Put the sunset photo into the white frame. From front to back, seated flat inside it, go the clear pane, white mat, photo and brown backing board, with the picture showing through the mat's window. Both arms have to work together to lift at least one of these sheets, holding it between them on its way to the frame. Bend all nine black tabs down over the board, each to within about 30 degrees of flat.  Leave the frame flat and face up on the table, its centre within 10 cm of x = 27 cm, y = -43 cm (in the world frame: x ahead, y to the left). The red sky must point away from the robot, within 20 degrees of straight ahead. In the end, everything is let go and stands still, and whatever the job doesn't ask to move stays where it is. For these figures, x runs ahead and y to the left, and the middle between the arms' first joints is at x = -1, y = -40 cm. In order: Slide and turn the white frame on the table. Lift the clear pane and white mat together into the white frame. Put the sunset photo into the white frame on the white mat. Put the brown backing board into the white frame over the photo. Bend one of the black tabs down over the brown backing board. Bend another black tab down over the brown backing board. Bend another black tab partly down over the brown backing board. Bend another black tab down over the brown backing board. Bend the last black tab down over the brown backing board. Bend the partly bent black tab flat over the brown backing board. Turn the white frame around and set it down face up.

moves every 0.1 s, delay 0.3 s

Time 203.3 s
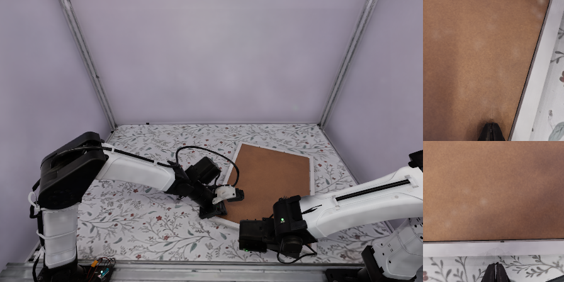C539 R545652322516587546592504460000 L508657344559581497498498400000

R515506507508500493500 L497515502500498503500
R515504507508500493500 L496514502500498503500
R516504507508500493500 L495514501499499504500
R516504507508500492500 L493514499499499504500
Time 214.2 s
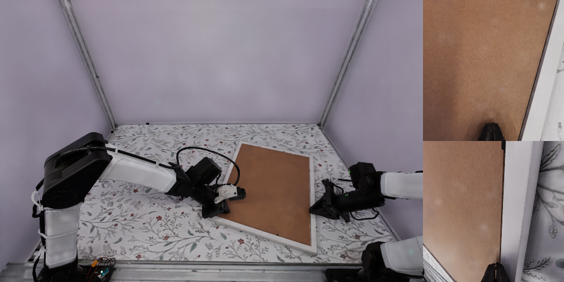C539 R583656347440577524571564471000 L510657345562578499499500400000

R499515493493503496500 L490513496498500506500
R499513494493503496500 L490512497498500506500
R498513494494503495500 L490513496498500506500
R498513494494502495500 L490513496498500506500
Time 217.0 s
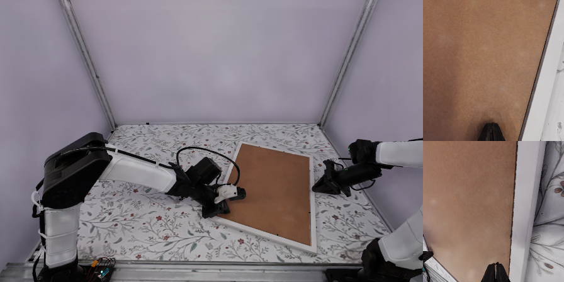C539 R590650364443580521573561468000 L510657345562578499499500400000

R507505509 L490512496498500506500
R505505509 L490513496498500506500
R504506507 L490513496498500506500
R504505507 L490512496498500506500
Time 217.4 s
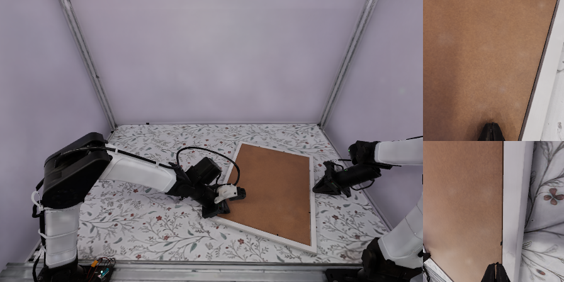C539 R592652365443580519573560467000 L510657345562578499499500400000

R503504506 L490513496498500506500
R503503505 L490513496498500506500
R503502504 L490513496498500506500
R503502504 L490513496498500506500
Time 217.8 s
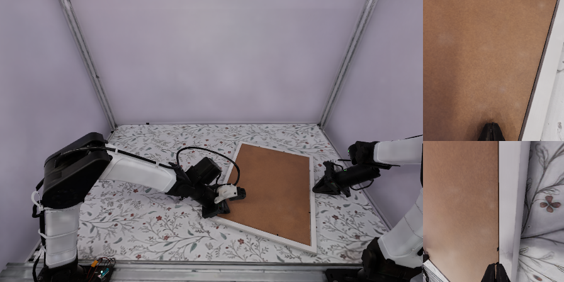C539 R592653366443580520573560467000 L510657345562578499499500400000

R503502504 L490512496498500506500
R503502504 L490513496498500506500
R502500504 L490513496498500506500
R502500502 L490512496498500506500
L490512496498500506500
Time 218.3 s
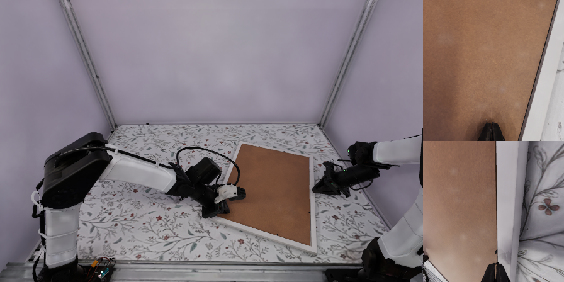C539 R593654366443580519573560467000 L510657345562578499499500400000

L490513496498500506500
L490513496498500506500
L490512496498500506500
R503504501 L490512496498500506500
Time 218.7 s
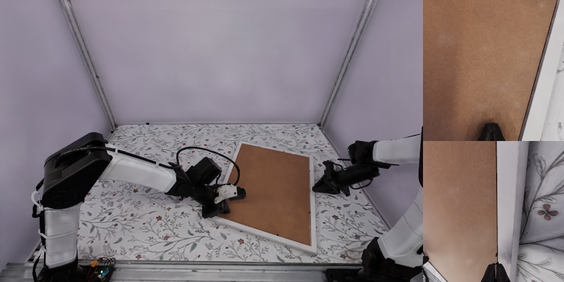C539 R593653367443580520573560467000 L510657345562578499499500400000

R504507503 L490513496498500506500
R503511502 L490512496498500506500
R502512500 L490512496498500506500
R500511499 L490512496498500506500
R499512496 L490513496498500506500
R497512493 L490513496498500506500
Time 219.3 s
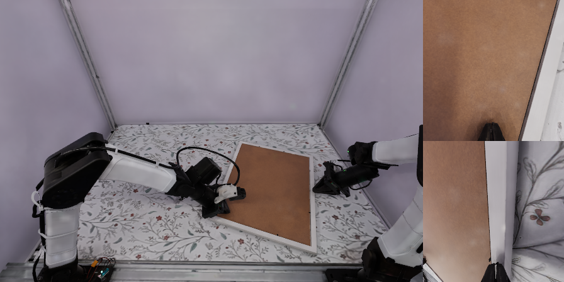C539 R594656368444580520573560467000 L510657345562578499499500400000

R496514491 L490513496498500506500
R495515490497499500500 L490512496498500506500
R494516490497500500500 L490513496498500506500
R493516490496500499500 L490513496498500506500
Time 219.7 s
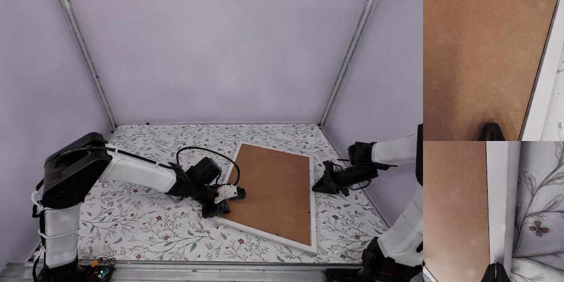C539 R594656369443579522573561468000 L510657345562578499499500400000

R492516490495500499500 L490512496498500506500
R491515490494500499500 L490513496498500506500
R490515490494500498500 L490513496498500506500
R489516490494500498500 L490513496498500506500
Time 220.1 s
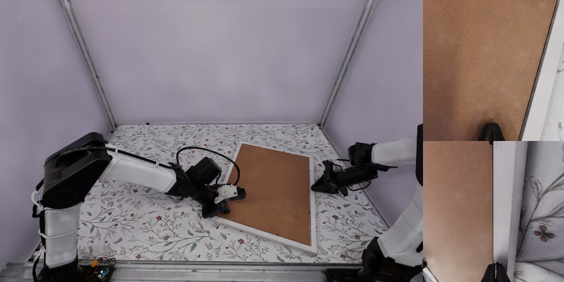C539 R593656370442578524572563470000 L510657345562578499499500400000

R488516490494499498500 L490513496498500506500
R488516489494499498500 L490513496498500506500
R489516487493500499500 L490512496498500506500
R490514486492501500500 L490513496498500506500
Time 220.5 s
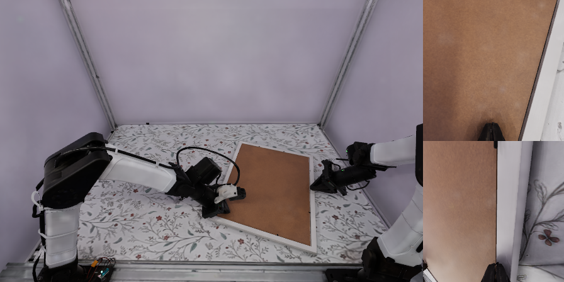C539 R592656371443578525572563471000 L510657345562578499499500400000

R489514485492501500500 L490513496498500506500
R488513485492501500500 L490513496498500506500
R487513485492501500500 L490513496498500506500
R488511485491501500500 L490513496498500506500
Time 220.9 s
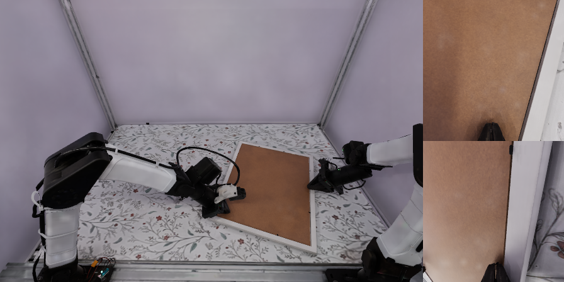C539 R591656372443578526573562472000 L510657345562578499499500400000

R488509485491501500500 L490513496498500506500
R491504487491501500500 L490512496498500506500
R492500489492501499500 L490513496498500506500
R494493491493501499500 L490513496498500506500
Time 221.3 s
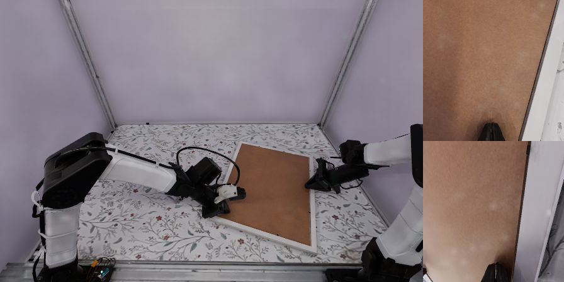C539 R589656373443578525573562472000 L510657345562578499499500400000

R495487492494501499500 L490513496498500506500
R497480493495501500500 L490513496498500506500
R497474495 L490513496498500506500
R501475501 L490513496498500506500
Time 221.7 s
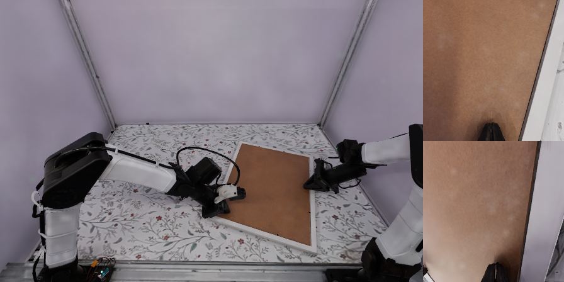C539 R587656372444580522573561469000 L510657345562578499499500400000

R505479507 L490512496498500506500
R514485516498501501500 L490513496498500506500
R520490522497500502500 L490513496498500506500
R521496521496500502500 L490513496498500506500
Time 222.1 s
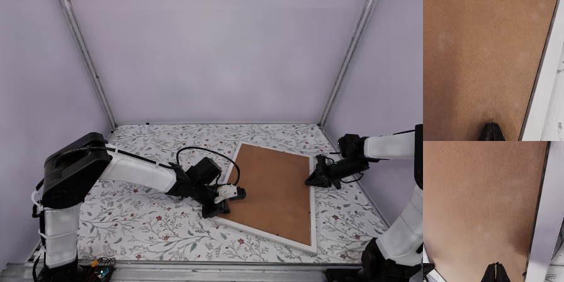C539 R588651373444580522574560469000 L510657345562578499499500400000

R519502519496499503500 L490513496498500506500
R514504515497498504500 L490513496498500506500
R512506514497498504500 L490513496498500506500
R509506512498498505500 L490513496498500506500
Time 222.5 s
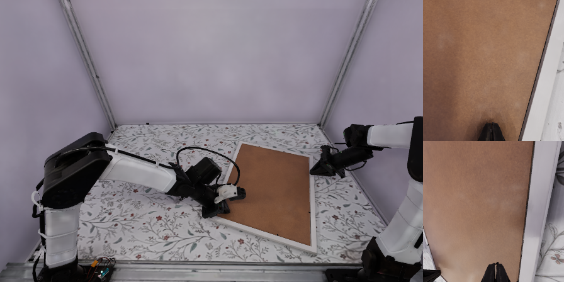C539 R595647383445580524573560468000 L510657345562578499499500400000

R503502506498498505500 L490513496498500506500
R500501503499498505500 L490513496498500506500
R498502502499498505500 L490513496498500506500
R498503503499499505500 L490513496498500506500
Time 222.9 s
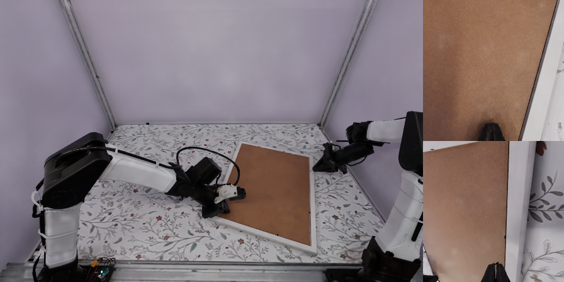C539 R601650389445580522573560467000 L510657345562578499499500400000

R498504503499499505500 L490513496498500506500
R498503503499499505500 L490513496498500506500
R499502504499499504500 L490513496498500506500
R497502502499500504500 L490513496498500506500
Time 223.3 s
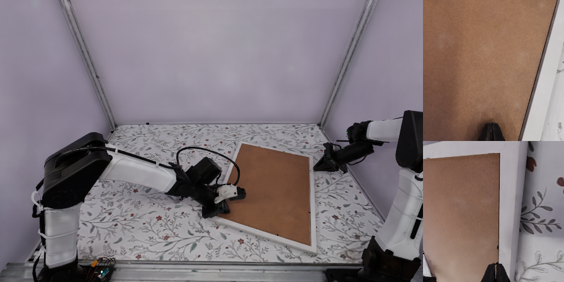C539 R603652391444580521573560468000 L510657345562578499499500400000

R495503500499500504500 L490513496498500506500
R494502497499500504500 L490513496498500506500
R494501497499500504500 L490513496498500506500
R494501496499500505500 L490513496498500506500
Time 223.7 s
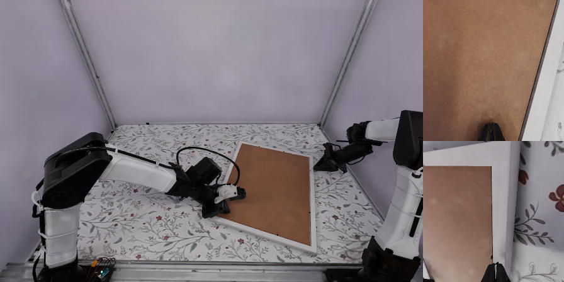C539 R604653393444580521573560468000 L510657345562578499499500400000

R494501496498500505500 L490513496498500506500
R494501496498500505500 L490512496498500506500
R494501496498500504500 L490513496498500506500
R494500497499500504500 L490513496498500506500
R496500497 L490513496498500506500
R497500497 L490512496498500506500
R498501497 L490512496498500506500
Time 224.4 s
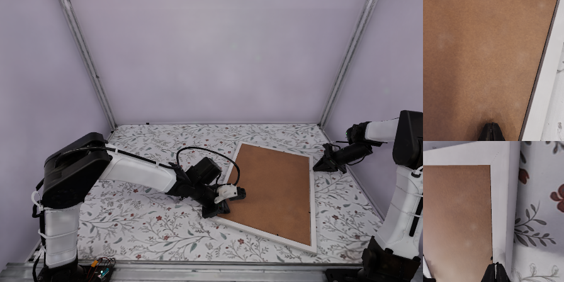C539 R603654393442579521572562468000 L510657345562578499499500400000

R499502497 L490513496498500506500
R500501498 L490513496498500506500
L490513496498500506500
L490513496498500506500
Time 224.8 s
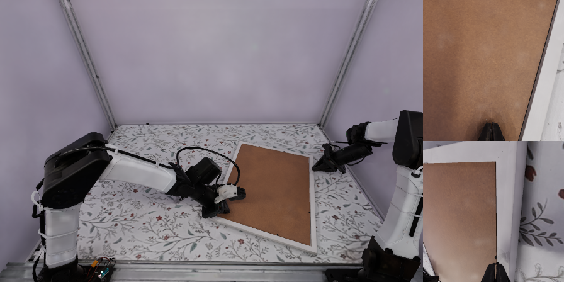C539 R602654392440578521571563468000 L510657345562578499499500400000

L490513496498500506500
L490512496498500506500
R501503501 L490513496498500506500
R502507501 L490513496498500506500
R502510500 L490513496498500506500
R502513499 L489513496498500506500
R501514498 L490513496498500506500
R500514498 L490512496498500506500
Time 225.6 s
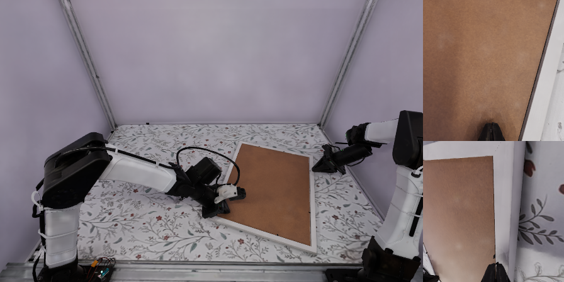C539 R602654391440578521571563468000 L510657345562578499499500400000

R500513498 L490513496498500506500
R500514498 L490513496498500506500
R499515498499499496500 L490513496498500506500
R498516498498499495500 L490513496498500506500
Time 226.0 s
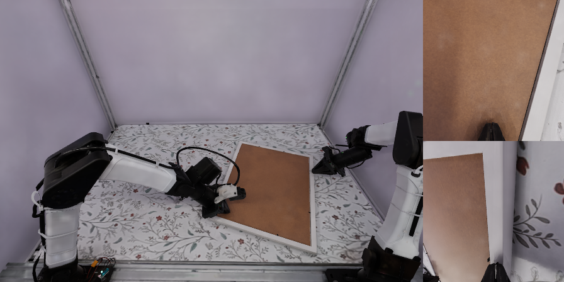C539 R602656391438575522568566467000 L510657345562578499499500400000

R497516498497499495500 L490513496498500506500
R496516497496499494500 L490513496498500506500
R495516498496499494500 L490513496498500506500
R494516498496499494500 L490513496498500506500
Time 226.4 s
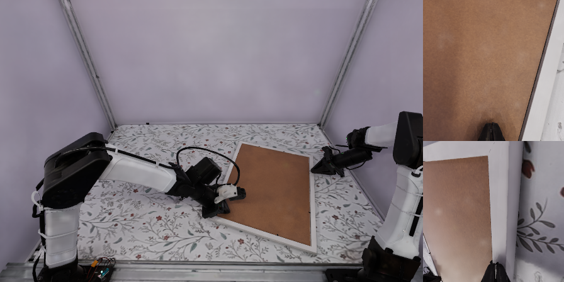C539 R602656392437574524567567469000 L510657345562578499499500400000

R492516498496499494500 L490513496498500506500
R491516499496499494500 L490512496498500506500
R490516499496498494500 L490512496498500506500
R489516498496498494500 L490513496498500506500
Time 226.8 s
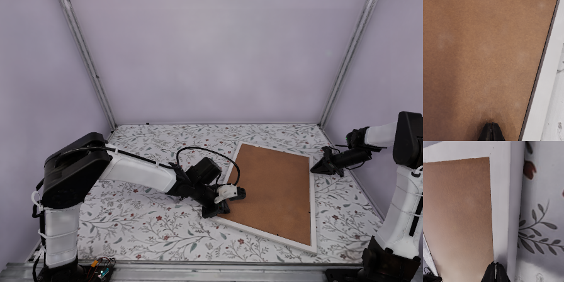C539 R601656392437574524567567468000 L510657345562578499499500400000

R489516498496498494500 L490513496498500506500
R490516497496499494500 L490513496498500506500
R489515497496499495500 L489512496498500506500
R488515497496499495500 L489513496497500506500
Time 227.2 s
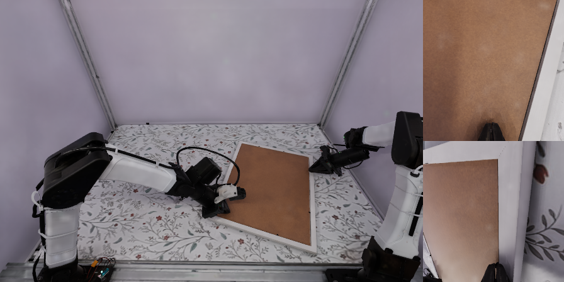C539 R600656393437574524567567469000 L510657345562578500499500400000

R487513497495498495500 L489513496497500506500
R487511498495498495500 L489513496497500506500
R491506498495499495500 L490513495497500506500
R496500501496500496500 L490513494497500506500
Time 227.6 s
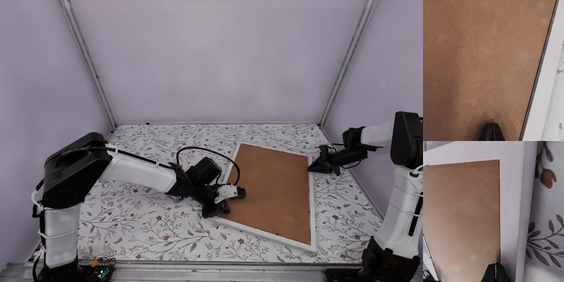C539 R598656394437574525567567470000 L510657345562578500499500400000

R500494502496501495500 L490513494497500506500
R501487504497501495500 L490513495497500506500
R501480504498501496500 L490513495497500506500
R501475504499501496500 L490513495497500506500
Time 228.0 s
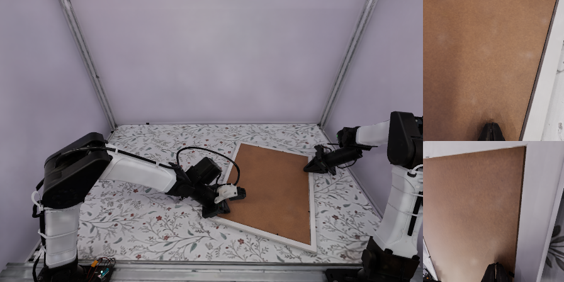C539 R595656394438575522569566470000 L510657345562578500499500400000

R499477507499500493500 L490513495497500506500
R497478511500500489500 L490513495497500506500
R493477519501500481500 L490513495497500506500
R490477524501501475500 L490513495497500506500
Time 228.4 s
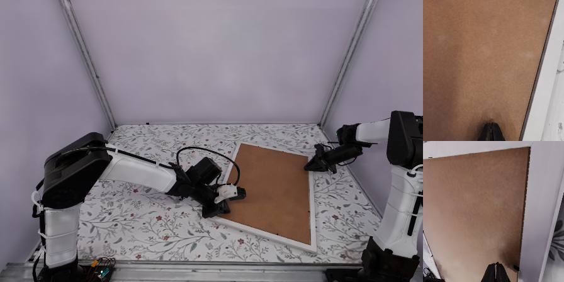C539 R595654394438576520569564467000 L510657345562578500499500400000

R489477529502502470500 L489513495497500506500
R492479532504504468500 L489513495497500506500
R495485532505507467500 L490513495497500506500
R498492531506509467500 L490513495497500506500
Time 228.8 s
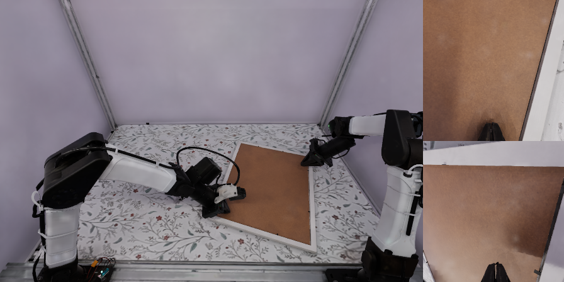C539 R591651399448584518578555469000 L510657345562578500499500400000

R499499531507511468500 L490513495497500506500
R499504533509512468500 L490513495497500506500
R500507534511513471500 L490513495497500506500
R502504536514512474500 L490513495497500506500
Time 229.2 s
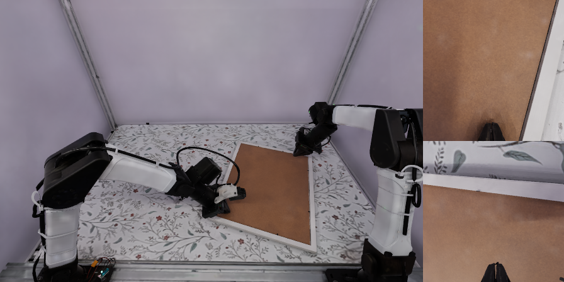C539 R585647407472593523590534472000 L510657345562578500499500400000

R503500535515511478500 L490513495497500506500
R506494531514510483500 L490513495497500506500
R506493528514509486500 L490513495497500506500
R505493526513508488500 L490513495497500506500
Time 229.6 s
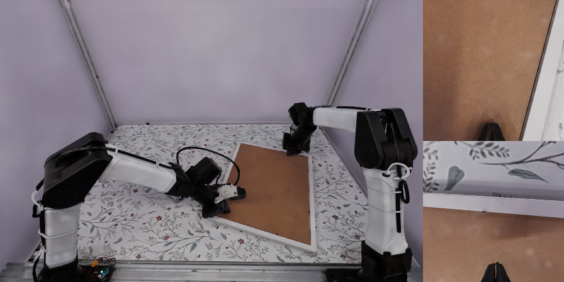C539 R581652412495596527594514468000 L510657345562578500499500400000

R503494524512507489500 L490513495497500506500
R501497522510506490500 L489513495497500506500
R501497520509505491500 L490513495497500506500
R502496518509505493500 L490513495497500506500
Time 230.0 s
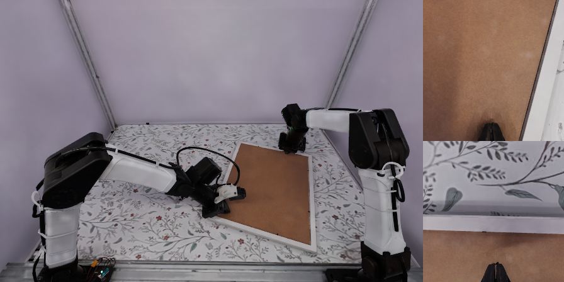C539 R581653416507593535593506464000 L510657345562578500499500400000

R502495518509504494500 L490513495497500506500
R502493516509504495500 L490513495497500506500
R502494514507504495500 L490512495497500506500
R502495511506504495500 L490513495497500506500
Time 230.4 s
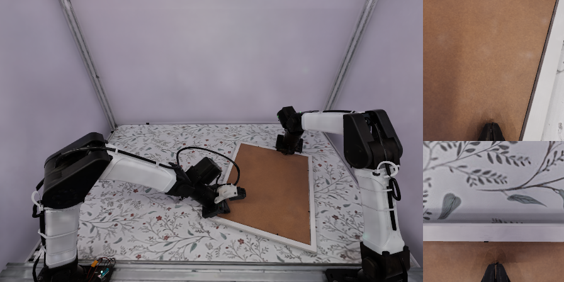C539 R580656418511593536593503464000 L510657345562578500499500400000

R502495509505504495500 L490513495497500506500
R502495509505503495500 L489513495497500506500
R502494510505503495500 L490513495497500506500
R502494509505503496500 L490513495497500506500
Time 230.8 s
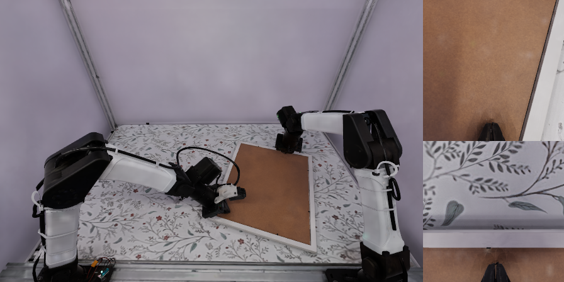C539 R581655419512592538593503463000 L510657345562578500499500400000

R502494508504502497500 L490513495497500506500
R502494507503502498500 L489513495497500506500
R502495505 L490513495497500506500
R501497502 L490513495497500506500
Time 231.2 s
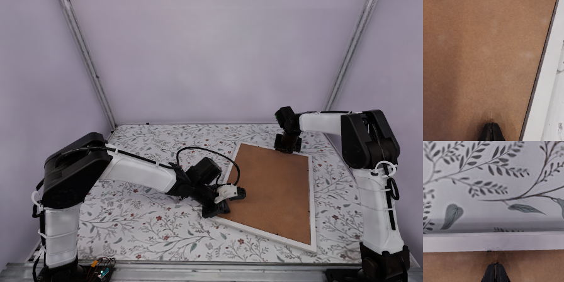C539 R581655420516590540592501461000 L510657345562578500499500400000

L490513495497500506500
R500502498 L490513495497500506500
R500502498 L490513495497500506500
R500502498 L490513495497500506500
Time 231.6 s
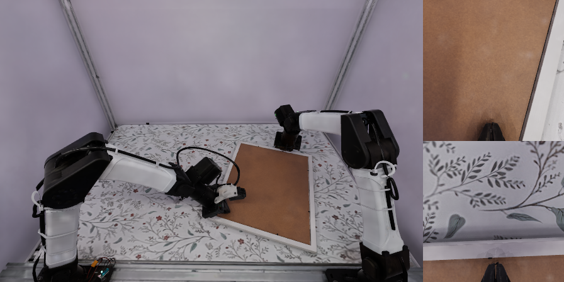C539 R581654422518589542592501460000 L510657345562578500499500400000

R500501498 L490513495497500506500
R500501498 L489513495497500506500
R500502498 L489513495497500506500
R500502498 L489513495497500506500
R500501498 L490513495497500506500
R500501498 L490513495497500506500
R498502503 L490513495497500506500
R497502507 L490513495497500506500
R497502508 L490513495497500506500
R498501509 L490513495497500506500
R500500508 L490513495497500506500
R501499509 L490513495497500506500
